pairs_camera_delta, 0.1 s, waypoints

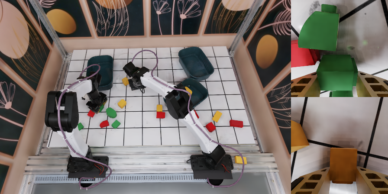R -49 -69 1126, -7 12 99, 97 -23 9, 31. L -260 60 1046, 3 52 85, 49 -75 44, 42. Camera 956, -2 -50 -87

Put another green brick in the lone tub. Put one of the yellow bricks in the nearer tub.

R: position x=-2 y=-3 z=-26 rotation rx=+0.7 ry=-1.3 rz=+0.5 grip=-31 | L: position x=-1 y=-6 z=-19 rotation rx=+1.8 ry=-0.8 rz=-0.6 grip=-42
